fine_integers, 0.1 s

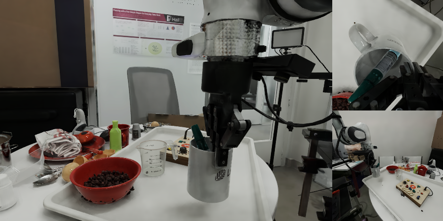R 403 178 151, 1 0 -100, -55 83 -1, 5. Camera 358 505 293, 40 -90 -18, -91 -41 2
40281,17848,15144,-9030,30010,-63,489

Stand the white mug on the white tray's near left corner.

39343,17969,11672,-9039,30067,46,16
